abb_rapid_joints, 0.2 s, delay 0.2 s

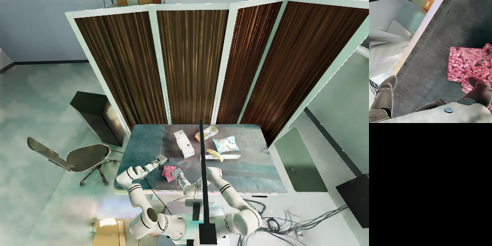R joints 109 -111 13 -80 17 57 -50, 333 141 42, -17 8 -98, 85 52 -11, 103, tips 8 69 147, 5 159 141, -12 82 91, -28 84 84, -47 84 82. L joints -59 -78 14 -65 81 34 -9, 467 249 32, -21 -21 -96, 84 -54 -7, 95, tips 9 69 143, 21 151 144, 23 87 85, 38 85 72, 55 86 65. Camera -107 30 1246, 67 2 -74, 0 -100 -3
T_ROB_R: MoveAbsJ [109.3,-110.7,12.9,-79.7,17.5,57.0,-50.5], vmax, fine, tool0;
T_ROB_R: g_MoveTo 103.0;
T_ROB_R: Set_thumb [8.3,69.2,146.6];
T_ROB_R: Set_index [4.6,159.4,141.2];
T_ROB_R: Set_middle [-11.6,82.2,91.2];
T_ROB_R: Set_ring [-28.5,84.1,83.7];
T_ROB_R: Set_little [-47.3,84.2,81.6];
T_ROB_L: MoveAbsJ [-59.3,-77.9,13.5,-64.8,81.0,34.4,-8.5], vmax, fine, tool0;
T_ROB_L: g_MoveTo 94.6;
T_ROB_L: Set_thumb [9.4,68.6,142.6];
T_ROB_L: Set_index [20.8,150.7,143.9];
T_ROB_L: Set_middle [23.0,87.4,85.1];
T_ROB_L: Set_ring [37.8,84.8,72.1];
T_ROB_L: Set_little [55.1,85.7,65.0];

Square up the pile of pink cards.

T_ROB_R: MoveAbsJ [106.3,-107.5,6.2,-86.1,1.4,51.3,-50.9], vmax, fine, tool0;
T_ROB_L: MoveAbsJ [-60.8,-80.8,16.4,-59.3,88.8,37.0,-13.7], vmax, fine, tool0;
T_ROB_L: g_MoveTo 102.0;
T_ROB_L: Set_thumb [9.4,68.8,142.5];
T_ROB_L: Set_index [20.8,150.5,143.9];
